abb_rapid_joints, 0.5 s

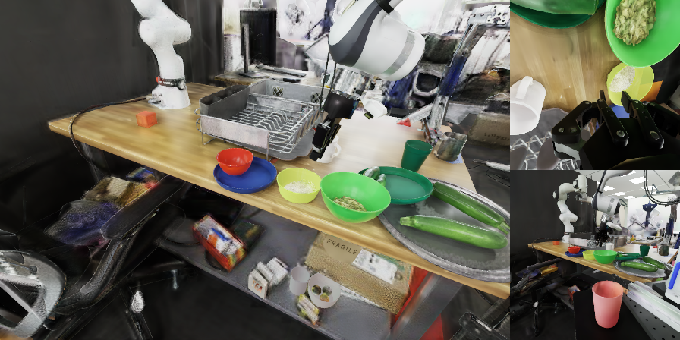R joints 1 36 4 -108 27 144 -48, 632 97 95, 3 31 -95, -48 84 26, 36. Camera 191 520 412, 75 -40 -53, -45 -89 3
MoveAbsJ [0.8,35.9,3.9,-108.4,27.0,143.6,-47.5], vmax, fine, tool0;
g_MoveTo 36.1;

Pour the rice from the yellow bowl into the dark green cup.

MoveAbsJ [1.3,42.4,5.4,-105.5,27.2,147.7,-47.4], vmax, fine, tool0;
g_MoveTo 35.8;
